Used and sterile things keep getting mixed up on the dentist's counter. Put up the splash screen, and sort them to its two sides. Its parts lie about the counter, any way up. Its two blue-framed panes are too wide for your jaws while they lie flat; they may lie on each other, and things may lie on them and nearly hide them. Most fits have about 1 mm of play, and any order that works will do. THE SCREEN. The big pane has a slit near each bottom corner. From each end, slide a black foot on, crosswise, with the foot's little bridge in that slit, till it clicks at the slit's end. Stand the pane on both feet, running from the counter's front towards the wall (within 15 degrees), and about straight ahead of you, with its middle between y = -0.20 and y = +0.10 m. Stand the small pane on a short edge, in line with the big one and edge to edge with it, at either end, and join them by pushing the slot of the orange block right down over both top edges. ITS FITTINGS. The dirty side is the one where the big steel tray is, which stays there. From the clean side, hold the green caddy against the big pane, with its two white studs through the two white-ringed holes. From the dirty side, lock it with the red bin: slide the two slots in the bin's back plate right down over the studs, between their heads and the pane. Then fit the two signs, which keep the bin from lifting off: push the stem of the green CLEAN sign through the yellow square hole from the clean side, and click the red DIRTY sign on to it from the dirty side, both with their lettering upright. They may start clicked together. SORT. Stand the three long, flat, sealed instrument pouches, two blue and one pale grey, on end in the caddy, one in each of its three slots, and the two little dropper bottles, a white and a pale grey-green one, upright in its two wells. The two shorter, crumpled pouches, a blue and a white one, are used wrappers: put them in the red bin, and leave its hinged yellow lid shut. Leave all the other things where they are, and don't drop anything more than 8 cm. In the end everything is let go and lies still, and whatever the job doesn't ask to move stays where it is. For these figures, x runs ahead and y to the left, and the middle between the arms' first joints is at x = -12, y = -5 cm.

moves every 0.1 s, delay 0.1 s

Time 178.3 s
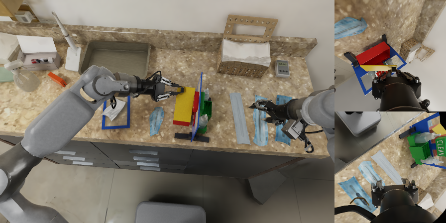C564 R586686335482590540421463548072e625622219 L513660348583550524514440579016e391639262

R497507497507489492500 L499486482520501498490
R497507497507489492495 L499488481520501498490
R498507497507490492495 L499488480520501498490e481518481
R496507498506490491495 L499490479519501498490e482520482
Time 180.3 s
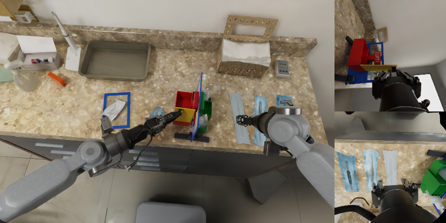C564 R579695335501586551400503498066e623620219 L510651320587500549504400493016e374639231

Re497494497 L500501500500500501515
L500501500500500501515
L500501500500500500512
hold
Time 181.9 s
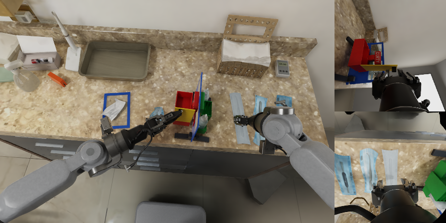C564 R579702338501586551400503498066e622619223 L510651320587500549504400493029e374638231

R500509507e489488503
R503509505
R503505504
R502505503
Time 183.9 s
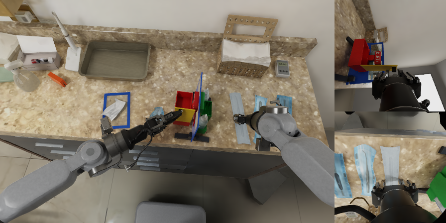C564 R579708342500586551400502497046e614612226 L510651320587500549504400493029e374638231

R500500500500500500460
hold
hold
hold
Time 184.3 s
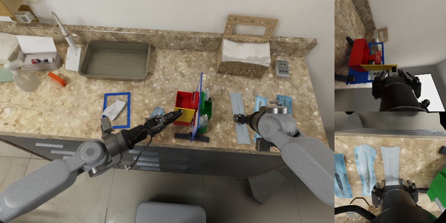C564 R579708342501586551400502497046e614611226 L510651320587500549504400493029e374638230

hold
R500486500 L487500493
R500472500 L474501486
R500471504 L477499489
R501469504504501500490e490486488 L480502496497496501500e493509475
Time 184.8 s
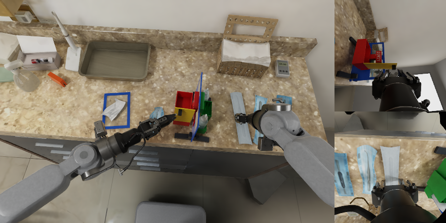C564 R579703341500586550400502497046e612609224 L504651317588500548504400493029e373636223

R501465502504501501490e489485483 L479504498494494500500e487526476
R501463503505501501490 L480501498495494499500
R502463503506502501490 L482502500495493499500
R501462502507502501490 L482502503493492499500
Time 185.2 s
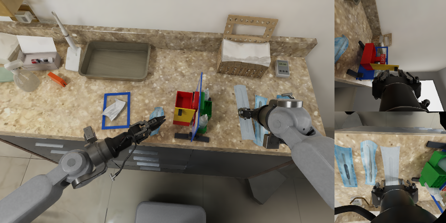C564 R579690342500584555400500499046e610605218 L496654316583505555505400501029e370642214

R500459502508501502490 L483504503492491499500e500500481
R500473501506501501490e493491484 L489500501495494499500e503490485
R499473501504503503490e487487487 L487504502494493499500
R498468500502505505490 L481508506490489498500
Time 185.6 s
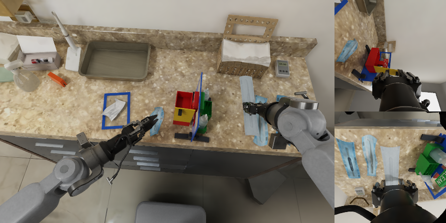C564 R579678342499579561400498500046e609603212 L490655317577509563503401510029e369644208

R500470502503504504490 L486506503492492499500e507483484
R498476502501505505490 L489505502492492499500e508481486
R494478500497507509490 L485508505488489497500
R494474502496509510490e478486502 L486509504487488496505
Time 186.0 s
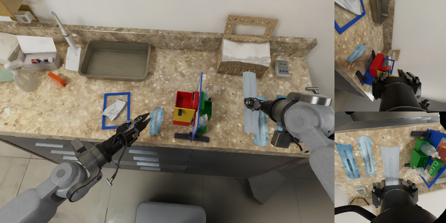C564 R576669341496579561401489508046e604599209 L483659320567518572497404527029e371638202

R496475503495510510490e478487504 L487508504487488495505
R495479502494510511490 L490507503487488495506
R494482503494510512490 L491506504487488495500
R492484502493510513490 L494508503487489494500
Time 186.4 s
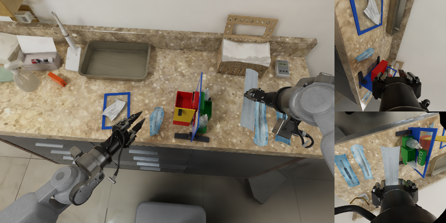C564 R573661341491583554406474524046e598596212 L477663323554529579483412544035e373634200

R491484502492510513490e506507516 L495508504487489494500
R491484502492510513490 L495508504487488494505
R492484502492510513490 L495506505488488494505
R493485502492511513490e505507516 L495507506488488493507
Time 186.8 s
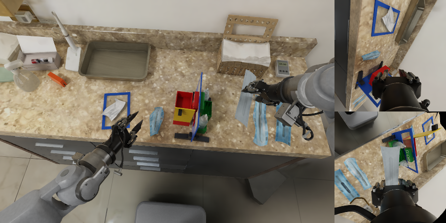C564 R568657340482587546416462539046e600598217 L475667324544540581468423555038e375630203

R494486503492511513490e512513518 L495507506488488493500
R490487502492510514490 L496507506488488494505
R490486502492511513490 L497507507488488494500e527463506
R491486501491511513490 L498507507488487494505e532459506
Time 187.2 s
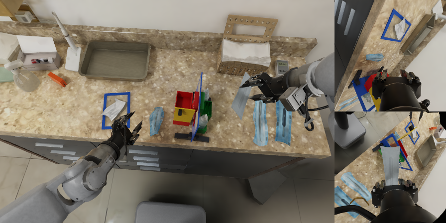C564 R563652340470588537435453559046e602601224 L472672326533553578448440562045e381620208

R491487501491510514490e505508513 L496507508489486495500
R492487502491510514490e506509512 L499508508489486494506
R492487501491510514490 L501509508488486494500
R492486501492511513490 L502509508489486495506e540468511
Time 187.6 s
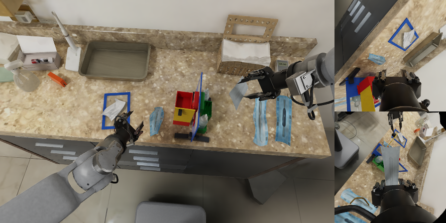C564 R559648339457585530455451575046e602603229 L471676328522564573431457559051e393606211

R491487500492511513490 L503508508490486495500e543468510
R491487500491510514490 L503509508489485495505
R492488500491510514490 L505509508489485494500
R493488500491510514490 L509508509489486495500
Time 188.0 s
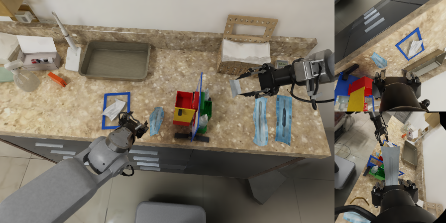C564 R554643339446580527474454585046e603604231 L472681330514574566418471550056e407596215

R492487499491510514490 L510509508488487495500
R492489500491510513490 L514508508488487494500
R491489500491510513490 L515508508488487494500e537491522
R491491499491509513490 L518507508488487495500
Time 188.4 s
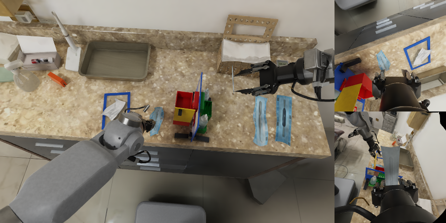C564 R550638339435572525496463593046e605606232 L476686331508584553408486536058e421591224

R491493498491509513490 L519507508488487495500
R491495498490508513490 L520508509487487494500e518505535
R491495497491507513490 L520508509487487494500e508511539
R492498499491505512490 L516504507493493495500
